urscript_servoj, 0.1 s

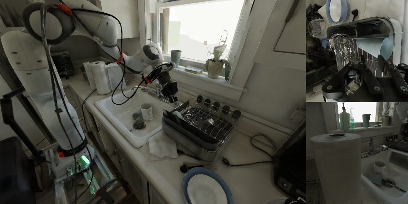R joints 2 1 -13 -123 -48 114 24, 495 -253 207, -13 -68 -73, 11 72 -69, 31. Camera 6 -600 576, 58 61 -54, 72 -69 -1
servoj([0.0383, 0.0169, -0.2248, -2.1385, -0.8409, 1.9879, 0.4152])
rq_move(161)

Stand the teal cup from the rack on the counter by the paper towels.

servoj([0.0428, 0.0179, -0.2288, -2.1443, -0.8430, 1.9944, 0.4206])
rq_move(160)
